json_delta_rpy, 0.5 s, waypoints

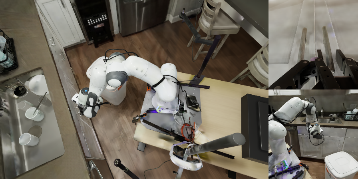R 631 231 -255, 31 24 -92, -62 78 0, 30. Camera 71 500 1046, 12 -42 -90, -96 -28 0

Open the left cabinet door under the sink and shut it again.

{"arm": {"position": {"x": 0.2, "y": 0.2, "z": -0.3}, "rotation": {"roll": 0.1, "pitch": 0.5, "yaw": -0.4}, "grip": 0.00}}
